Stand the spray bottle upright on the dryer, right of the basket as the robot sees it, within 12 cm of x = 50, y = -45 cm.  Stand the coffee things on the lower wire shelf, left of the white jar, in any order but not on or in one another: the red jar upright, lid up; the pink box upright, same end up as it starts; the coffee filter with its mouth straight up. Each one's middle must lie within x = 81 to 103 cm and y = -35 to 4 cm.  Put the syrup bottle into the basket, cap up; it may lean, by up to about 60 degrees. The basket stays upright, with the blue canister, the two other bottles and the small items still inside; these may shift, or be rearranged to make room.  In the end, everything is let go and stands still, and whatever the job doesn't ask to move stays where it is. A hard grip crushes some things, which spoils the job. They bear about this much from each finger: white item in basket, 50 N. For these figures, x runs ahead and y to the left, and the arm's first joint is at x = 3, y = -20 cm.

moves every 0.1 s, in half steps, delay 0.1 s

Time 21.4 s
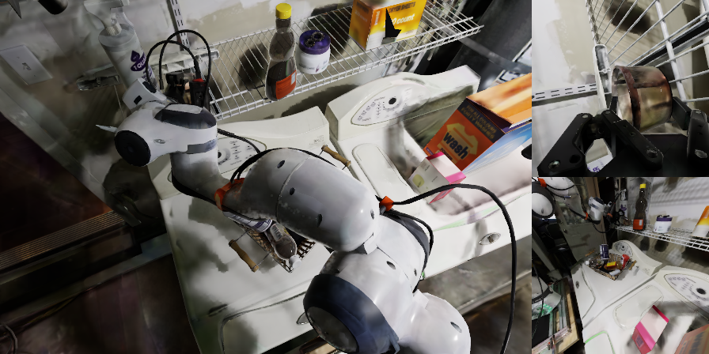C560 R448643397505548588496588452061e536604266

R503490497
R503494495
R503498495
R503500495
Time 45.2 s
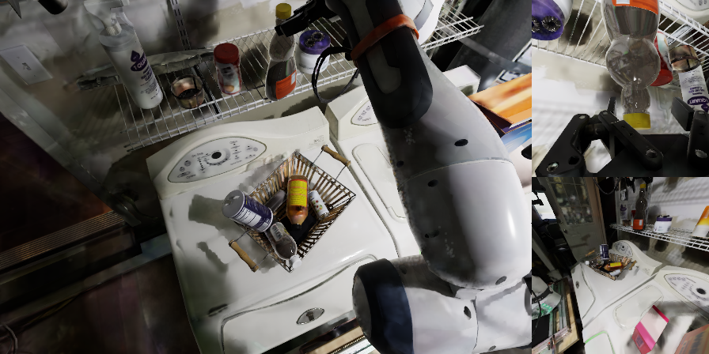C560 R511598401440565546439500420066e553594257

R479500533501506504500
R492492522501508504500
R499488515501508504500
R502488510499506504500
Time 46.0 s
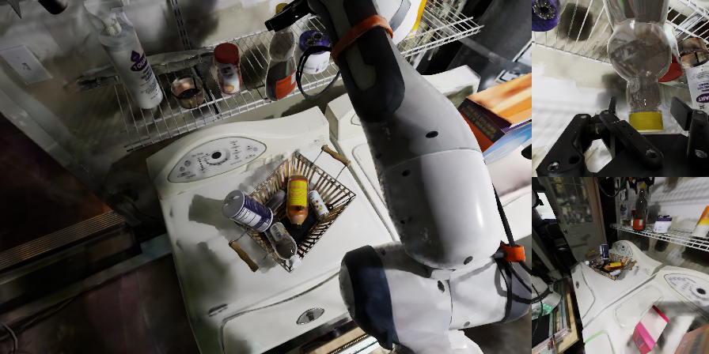C560 R507599406440564548437500422059e551598262

R498502500500500500460
R500502500500500500460
R500500498500500500465
R500500498500500498467
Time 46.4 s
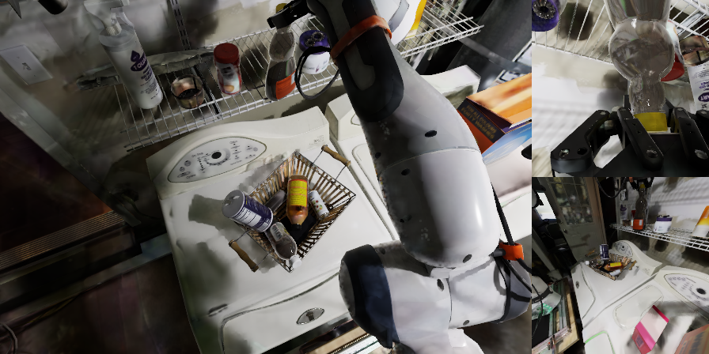C560 R507599406440564548437499422033e551598263

R500500498500500498467
R502484489500500498467
R506466480
R519468435500498498490
R532468391500496500490
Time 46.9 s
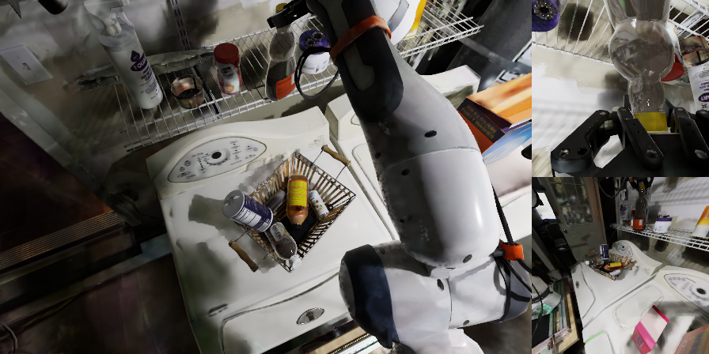C560 R507598406441565548437500423033e552596260

R543480346500494502490
R548494312500492502490
R544522296501490504490
R541548289503488503490
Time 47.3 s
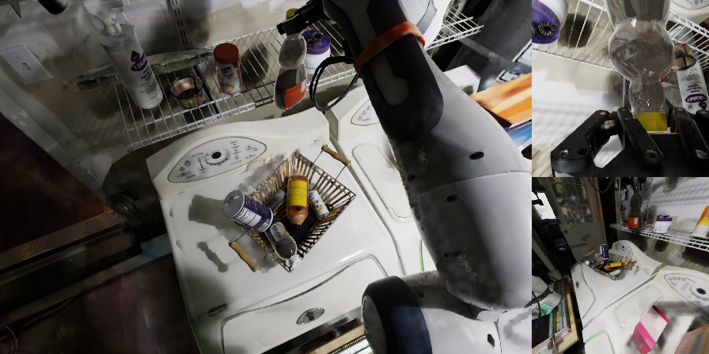C560 R512595393441566548437499423033e556591248

R537572290503488503490
R534586294504488501490
R532592297504488501490
R532590299507490503490
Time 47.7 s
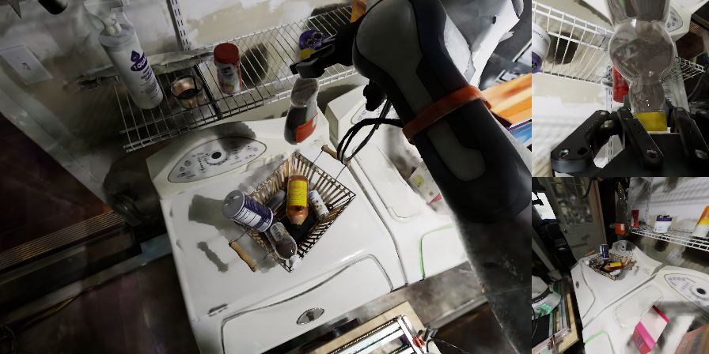C560 R518605365439566544440498420033e567586220

R537592300507490503490
R541596299507490503490
R543604319509492502490
R540610342509492502490
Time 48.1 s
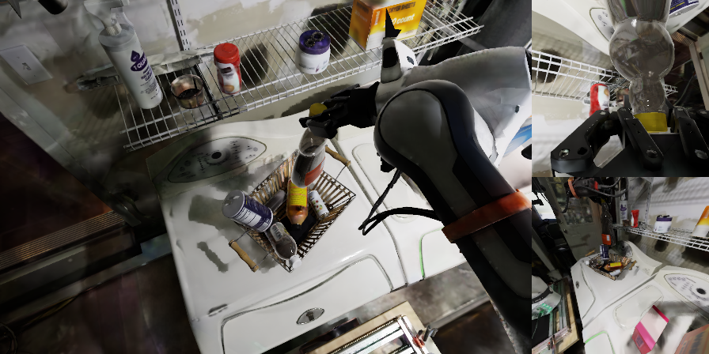C560 R522616344437566541443497418033e574589200

R536626380509492502490
R532640411509492502490
R524630442509494502490
R516614462507494505490
